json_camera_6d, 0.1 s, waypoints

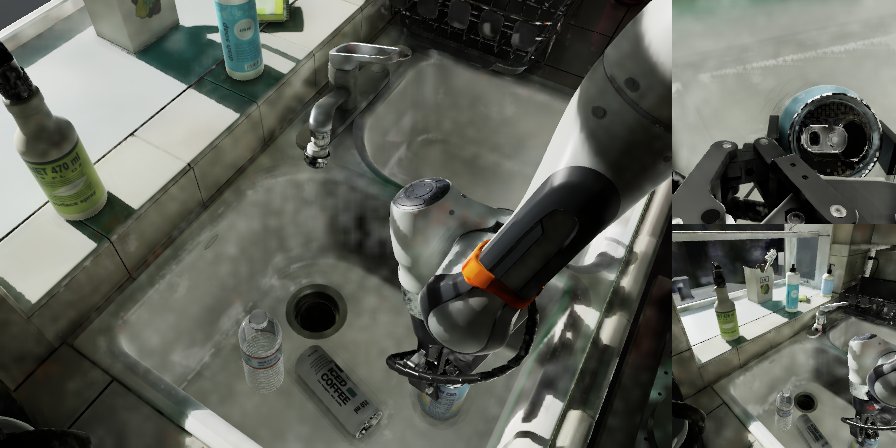R 171 235 849, 22 79 58, -74 52 -43, 67. Camera 668, 0 -60 -80
{"arm": {"position": [0.171, 0.235, 0.849], "rotation": [0.641, 0.332, -0.692, -0.736, 0.521, -0.431], "gripper": 0.067}}

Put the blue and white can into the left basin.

{"arm": {"position": [0.173, 0.237, 0.850], "rotation": [0.630, 0.350, -0.693, -0.742, 0.534, -0.405], "gripper": 0.088}}
